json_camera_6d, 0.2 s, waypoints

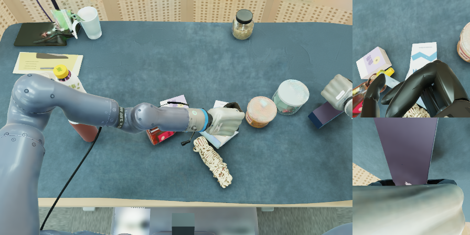R 543 -53 917, 52 33 79, -48 -65 59, 49, tips -15 89 125, -25 131 142, -35 75 101, -46 77 80, -64 76 77. L 125 -8 844, -8 -15 99, 95 29 12, 86, tips 5 73 141, 15 149 146, 28 73 101, 37 82 77, 52 86 66. Camera 872, -2 -44 -90
{"right": {"position": [0.543, -0.053, 0.917], "rotation": [-0.704, 0.688, 0.177, -0.481, -0.645, 0.593], "gripper": 0.049, "thumb": [-0.015, 0.089, 0.125], "index": [-0.025, 0.131, 0.142], "middle": [-0.035, 0.075, 0.101], "ring": [-0.046, 0.077, 0.080], "little": [-0.064, 0.076, 0.077]}, "left": {"position": [0.125, -0.008, 0.844], "rotation": [0.300, -0.946, -0.119, 0.950, 0.286, 0.121], "gripper": 0.086, "thumb": [0.005, 0.073, 0.141], "index": [0.015, 0.149, 0.146], "middle": [0.028, 0.073, 0.101], "ring": [0.037, 0.082, 0.077], "little": [0.052, 0.086, 0.066]}}

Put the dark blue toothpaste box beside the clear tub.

{"right": {"position": [0.542, -0.045, 0.928], "rotation": [-0.707, 0.686, 0.171, -0.479, -0.643, 0.597], "gripper": 0.000, "thumb": [-0.015, 0.089, 0.125], "index": [-0.025, 0.131, 0.142], "middle": [-0.035, 0.075, 0.101], "ring": [-0.046, 0.077, 0.080], "little": [-0.064, 0.076, 0.077]}, "left": {"position": [0.133, -0.007, 0.851], "rotation": [0.317, -0.942, -0.109, 0.947, 0.307, 0.098], "gripper": 0.092, "thumb": [0.005, 0.073, 0.141], "index": [0.015, 0.149, 0.146], "middle": [0.028, 0.073, 0.101], "ring": [0.037, 0.082, 0.077], "little": [0.052, 0.086, 0.066]}}
